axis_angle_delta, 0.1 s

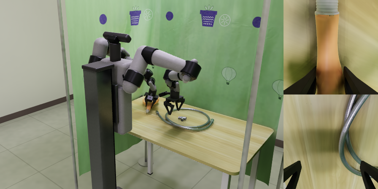R 298 -184 127, -2 -1 -100, 100 -2 -2, 89. L 462 141 21, -14 16 -98, -46 86 21, 38. Camera -1067 -1057 823, 72 60 -34, 64 -77 0

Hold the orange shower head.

right position: 0.6 1.0 -0.3; rotation: 0.70 -0.59 -0.41 3.6
left position: 0.0 0.1 0.4; rotation: 0.98 0.20 -0.09 0.5; gripper: 0.0
